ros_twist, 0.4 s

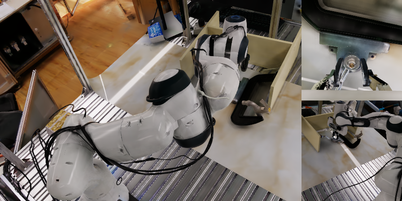R 691 -98 43, -4 0 -100, -95 -32 4, 35. Camera -80 -531 992, 40 54 -74, 63 -75 -20

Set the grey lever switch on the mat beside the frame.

twist: {linear: {x: -0.002, y: -0.001, z: 0.009}, angular: {x: 0.00, y: 0.00, z: 0.01}}
gripper: {position: 0.000}
